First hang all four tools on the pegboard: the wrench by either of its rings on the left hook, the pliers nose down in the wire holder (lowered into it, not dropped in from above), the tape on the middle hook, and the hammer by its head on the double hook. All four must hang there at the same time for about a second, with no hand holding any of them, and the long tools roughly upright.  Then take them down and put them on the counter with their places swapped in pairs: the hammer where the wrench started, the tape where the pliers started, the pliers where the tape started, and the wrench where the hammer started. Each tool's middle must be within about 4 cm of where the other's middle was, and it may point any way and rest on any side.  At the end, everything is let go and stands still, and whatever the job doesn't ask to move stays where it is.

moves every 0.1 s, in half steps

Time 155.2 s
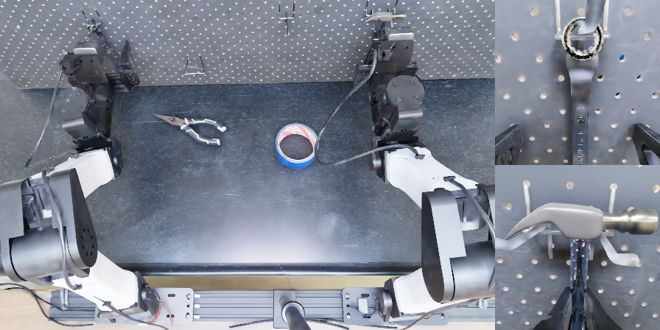C574 R551671365501506600600499499009 L419677367500507600600499500084

R498464499
R499454482
R499446469507500500491
R498458440507500500491
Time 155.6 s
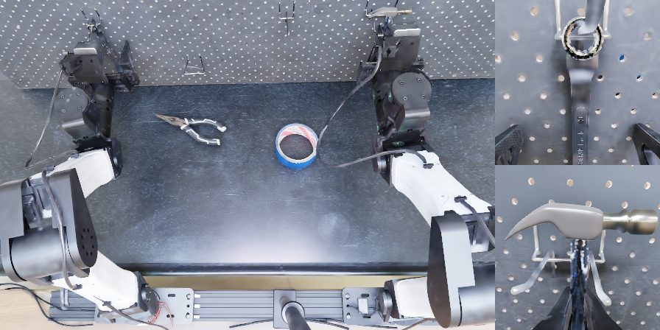C574 R551664361501505600600499499009 L419677367500507600600499500084

R496488419
R488516420489498502491
R478530433479494504491
R450548440462486511491
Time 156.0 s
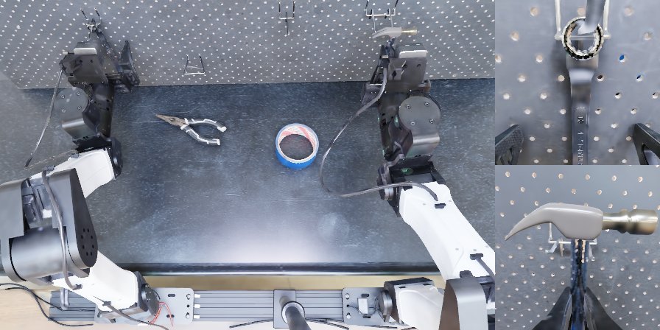C574 R550664349500512599600499500009 L419677367500507600600499500084

R430560439447480517491
R410562437435476523491
R398542440433478529491
R390524446434482530491
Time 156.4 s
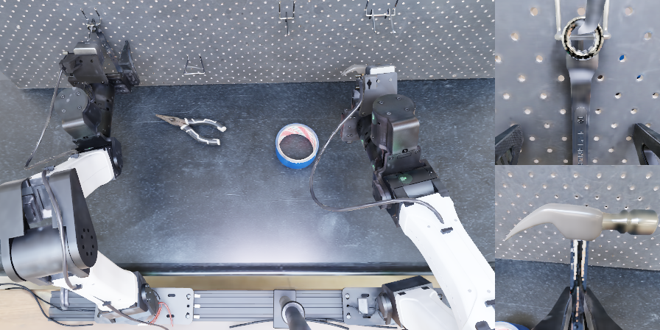C574 R538678336488555583599508509009 L419677367500507600600499500084

R389522448434486528491
R400528454436492522491
R410542459439496517491
R416544461448502508491
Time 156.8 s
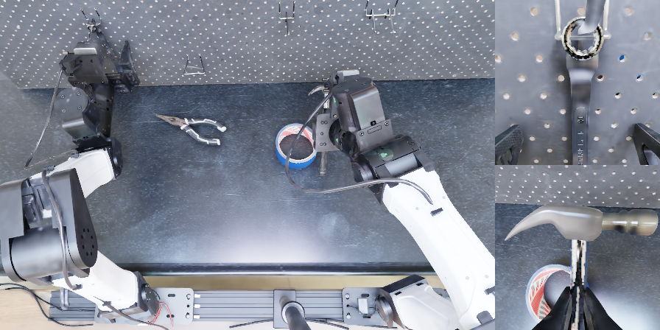C574 R524683326479580556598518509009 L419677367500507600600499500084

R417544460456504502491
R404554447456506492491
R397566437452510484491
R394576432448512476491
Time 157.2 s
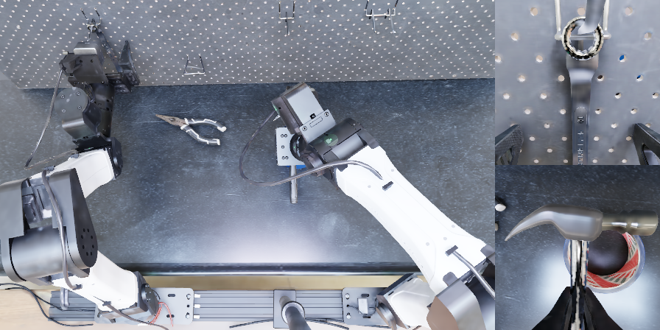C574 R508691315484594530599514507009 L419677367500507600600499500084

R395578433449516474491
R405572443455518476491
R414568447459516478491
R434572468471514485491
